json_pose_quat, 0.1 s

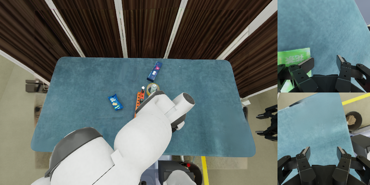R 304 -527 311, 0 0 -100, -95 32 0, 58. L 314 -125 19, -32 35 -88, -58 66 47, 51. Camera 242 -18 848, 34 1 -94, 2 -100 0
{"right": {"position": [0.304, -0.527, 0.311], "rotation": [0.001, 0.581, -0.814, 0.000], "gripper": 0.058}, "left": {"position": [0.314, -0.125, 0.019], "rotation": [0.087, 0.343, -0.907, -0.228], "gripper": 0.051}}

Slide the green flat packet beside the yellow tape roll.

{"left": {"position": [0.316, -0.126, 0.021], "rotation": [0.085, 0.343, -0.907, -0.228]}}
